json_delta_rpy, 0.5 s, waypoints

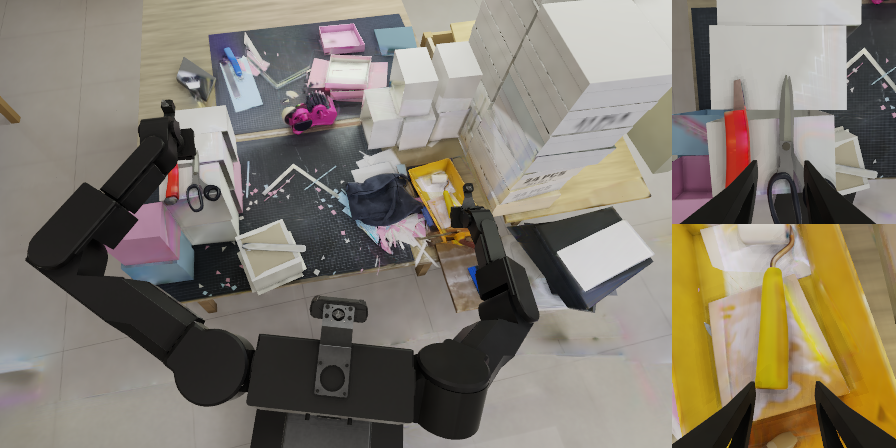R 605 -365 69, 53 9 -84, 16 -99 -1, 44. L 509 436 411, 33 8 -94, 25 -97 1, 34. Camera -84 -2 1266, 45 3 -89, 10 -99 2

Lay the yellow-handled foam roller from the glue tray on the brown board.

{"right": {"position": {"x": 8.2, "y": 8.4, "z": 9.1}, "rotation": {"roll": 0.3, "pitch": -1.4, "yaw": 1.0}}, "left": {"position": {"x": 0.1, "y": 0.0, "z": 0.2}, "rotation": {"roll": 0.1, "pitch": 0.0, "yaw": -0.5}, "grip": 0.35}}
